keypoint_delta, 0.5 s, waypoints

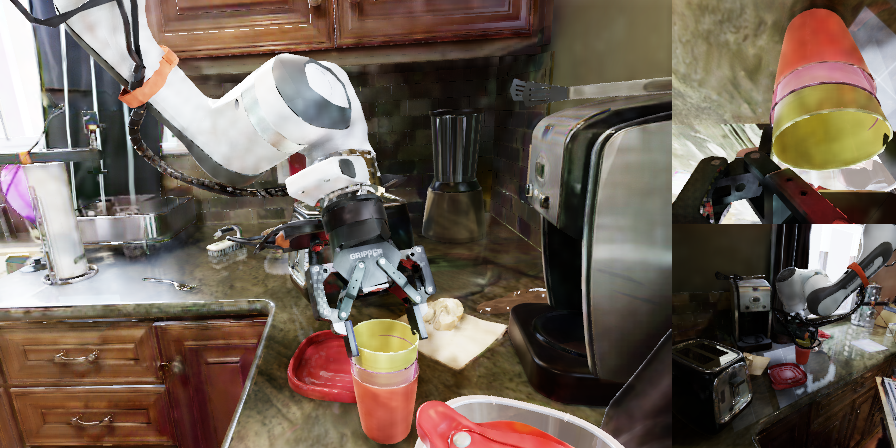R 43 249 396, 18 84 -51, 95 -1 32, 77. Camera 365, -1 27 96, 100 5 0

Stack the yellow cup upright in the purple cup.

R502504500542502515467500491
